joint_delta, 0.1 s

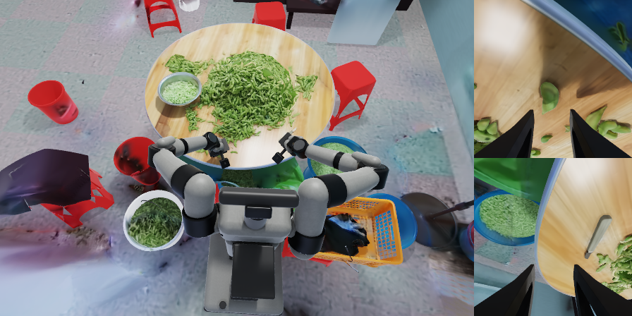R joints -54 52 -79 -107 -52 17 -62, 458 -194 115, 36 -23 -91, 68 73 8, 34. L joints -56 35 -86 -78 -47 -7 -47, 458 178 29, 22 12 -97, -46 89 0, 32. Camera -199 39 1219, 47 3 -88, 6 -100 0

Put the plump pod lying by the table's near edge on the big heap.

R499500498496503509491502 L502498500506497496503499
